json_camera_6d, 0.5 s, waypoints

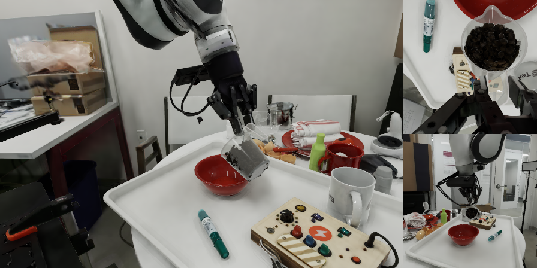R 95 -12 555, 31 95 3, 80 -28 54, 26. Camera 412, -7 -92 -38
{"arm": {"position": [0.095, -0.012, 0.555], "rotation": [-0.518, 0.149, 0.842, 0.796, -0.277, 0.539], "gripper": 0.026}}

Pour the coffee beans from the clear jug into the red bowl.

{"arm": {"position": [0.084, -0.002, 0.593], "rotation": [-0.340, 0.500, 0.797, 0.809, -0.276, 0.519], "gripper": 0.000}}
